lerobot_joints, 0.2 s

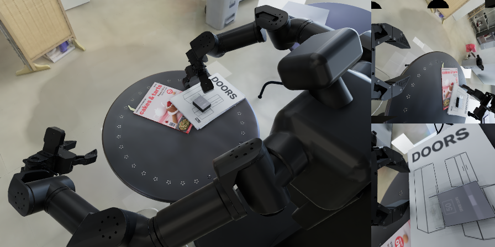R joints -85 -14 120 -51 22 -19 64, 596 -167 16, 27 -34 -90, 34 91 -24, 78. L joints -46 65 -44 -55 29 -3 -69, 539 444 139, 41 -58 -71, -88 -46 -13, 76. Camera -59 484 981, 43 -38 -82, -66 -75 0
{"right_j1.pos": -84.9, "right_j2.pos": -13.5, "right_j3.pos": 120.0, "right_j4.pos": -51.1, "right_j5.pos": 21.7, "right_j6.pos": -18.8, "right_j7.pos": 64.4, "right_grip.pos": 72, "left_j1.pos": -46.2, "left_j2.pos": 64.8, "left_j3.pos": -44.3, "left_j4.pos": -55.3, "left_j5.pos": 28.8, "left_j6.pos": -3.4, "left_j7.pos": -69.3, "left_grip.pos": 71}

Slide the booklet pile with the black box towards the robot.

{"right_j1.pos": -85.2, "right_j2.pos": -16.0, "right_j3.pos": 118.8, "right_j4.pos": -56.9, "right_j5.pos": 20.1, "right_j6.pos": -14.9, "right_j7.pos": 66.8, "right_grip.pos": 72, "left_j1.pos": -46.2, "left_j2.pos": 64.8, "left_j3.pos": -44.3, "left_j4.pos": -55.3, "left_j5.pos": 28.8, "left_j6.pos": -3.4, "left_j7.pos": -69.3, "left_grip.pos": 70}
